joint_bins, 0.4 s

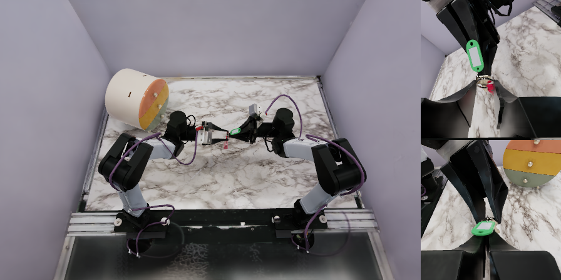R joints 18 93 38 54 -70 0, 293 -48 188, 5 100 -1, 100 -5 -2, 2. L joints -30 101 43 56 64 30, 291 -19 181, -6 -100 -1, -88 6 -48, 29. Camera -173 44 954, 50 -1 -87, -2 -100 0

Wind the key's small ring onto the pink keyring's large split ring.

128 128 128 128 128 128 0 126 129 120 136 126 182 55
